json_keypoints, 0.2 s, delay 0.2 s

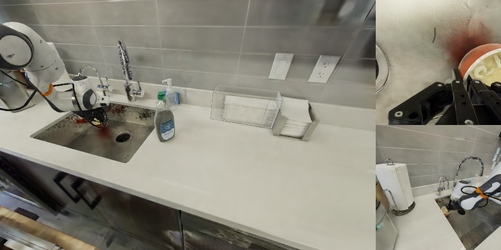R 672 196 -124, 15 11 -98, 21 97 14, 7. Camera 71 -579 482, 75 24 -61, 30 -95 -2
{"arm": {"points": [654.0, 183.1, -5.9, 669.3, 183.4, -125.7, 674.9, 209.4, -121.9]}}

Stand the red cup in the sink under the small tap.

{"arm": {"points": [654.0, 183.2, -5.9, 666.8, 172.1, -127.4, 677.4, 220.7, -120.3]}}
